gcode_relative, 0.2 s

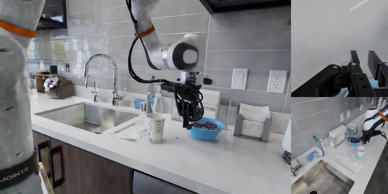R 573 -27 92, 0 0 -100, 19 98 0, 20. Camera 11 -433 346, 63 75 -21, 77 -64 3

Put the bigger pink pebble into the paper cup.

G91 G1 X4.5 Y9.3 Z-5.2 A0.0 B0.0 C0.0 S20.4
